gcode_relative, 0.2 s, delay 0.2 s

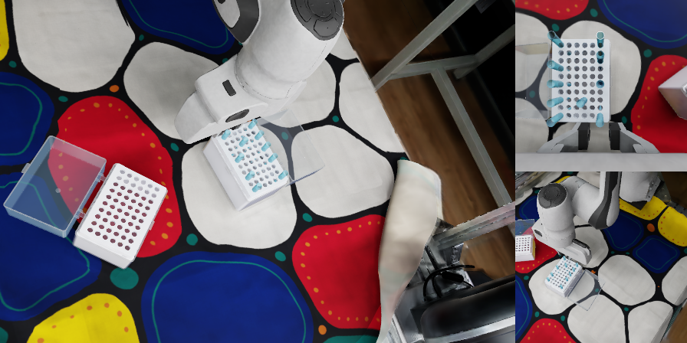R 458 12 83, 0 0 -100, 15 -99 0, 21. Camera 731 -380 761, -23 50 -83, 39 83 40

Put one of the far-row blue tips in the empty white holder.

G91 G1 X0.6 Y0.1 Z-0.2 A0.0 B0.0 C0.0 S21.8
